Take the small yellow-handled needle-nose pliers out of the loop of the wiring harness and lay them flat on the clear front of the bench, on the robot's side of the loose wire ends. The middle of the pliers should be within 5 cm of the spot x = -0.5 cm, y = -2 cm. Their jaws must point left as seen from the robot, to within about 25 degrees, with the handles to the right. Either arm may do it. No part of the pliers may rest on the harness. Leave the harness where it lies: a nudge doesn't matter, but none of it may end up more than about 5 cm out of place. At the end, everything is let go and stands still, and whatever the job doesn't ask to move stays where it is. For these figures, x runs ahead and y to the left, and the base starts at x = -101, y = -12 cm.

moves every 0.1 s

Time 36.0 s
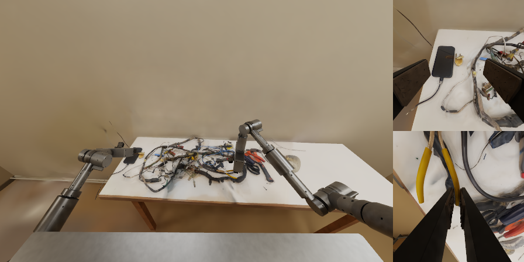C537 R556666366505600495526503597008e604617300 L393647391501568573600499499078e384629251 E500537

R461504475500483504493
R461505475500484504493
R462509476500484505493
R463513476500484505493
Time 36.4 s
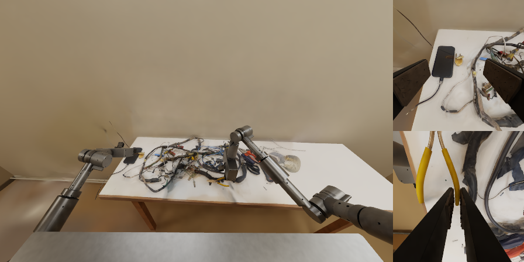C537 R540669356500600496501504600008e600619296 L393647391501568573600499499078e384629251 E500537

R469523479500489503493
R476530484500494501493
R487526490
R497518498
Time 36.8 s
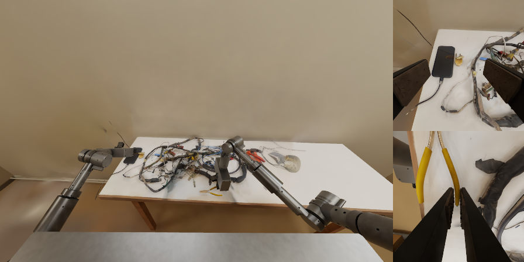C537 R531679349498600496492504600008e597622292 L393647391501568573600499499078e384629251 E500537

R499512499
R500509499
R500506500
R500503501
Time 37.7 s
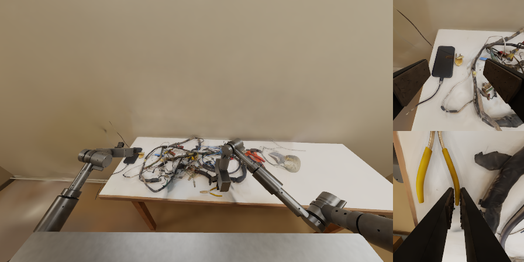C537 R531683350498600496493504600012e597622291 L393647391501568573600499499078e384629251 E500537

R500500500500500500517
R500500500500500500507
hold
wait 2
R500489499
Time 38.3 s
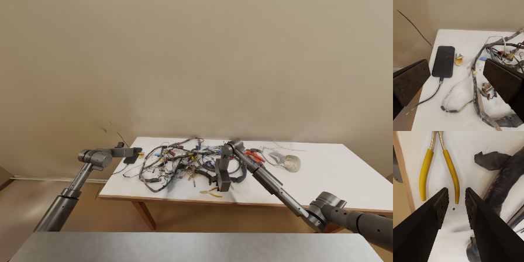C537 R531682350498600496492504600024e597622291 L393647391501568573600499499078e384629251 E500537

R500478499
R503466497500500500519
R506456495500501500519
R509457493501501500516
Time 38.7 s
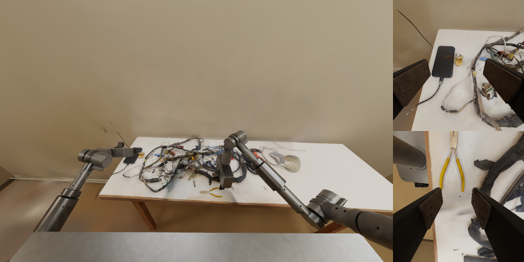C537 R533668348498600496492504600047e598621293 L393647391501568573600499499078e384629251 E500537

R510462491501500500511
R506478494
R502494499
hold
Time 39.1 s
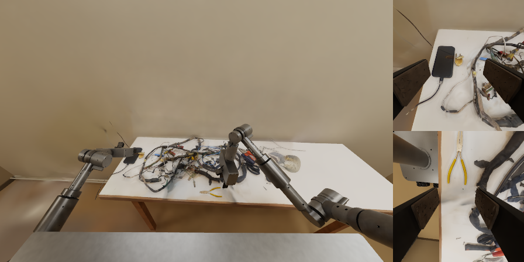C537 R535659346498600496492503600054e599620294 L393647391501568573600499499078e384629251 E500537

hold
hold
hold
hold
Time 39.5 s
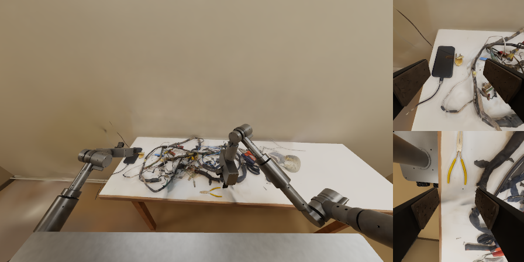C537 R535659346498600496492503600054e599620294 L393647391501568573600499499078e384629251 E500537

hold
hold
hold
hold
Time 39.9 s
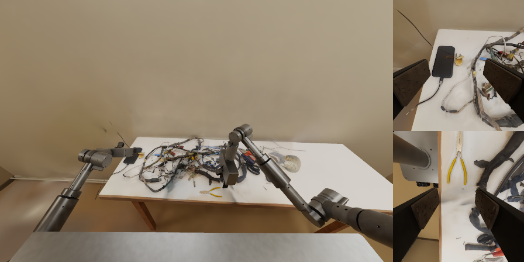C537 R535659346498600496492503600054e599620294 L393647391501568573600499499078e384629251 E500537

hold
hold
hold
hold
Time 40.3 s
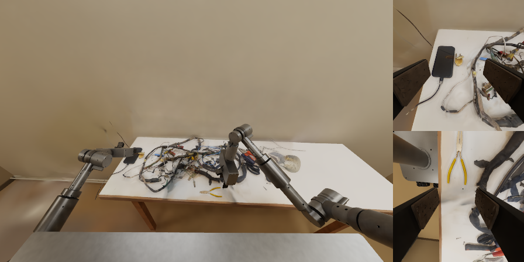C537 R535659346498600496492503600054e599620294 L393647391501568573600499499078e384629251 E500537

done
